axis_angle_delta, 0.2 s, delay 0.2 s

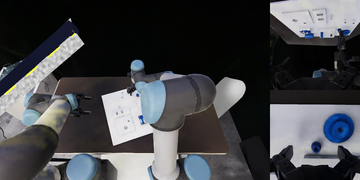R 511 9 40, 0 0 -100, 33 -95 0, 85. L 320 281 201, 14 -90 -42, 99 16 0, 85. Camera -87 9 934, 57 2 -82, 1 -100 -1

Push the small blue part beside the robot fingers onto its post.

right position: 0.1 -0.2 -0.1; rotation: -0.17 0.67 -0.72 0.2; gripper: 4.5
left position: 0.0 0.0 0.0; rotation: -0.59 -0.76 -0.28 0.1; gripper: 8.5
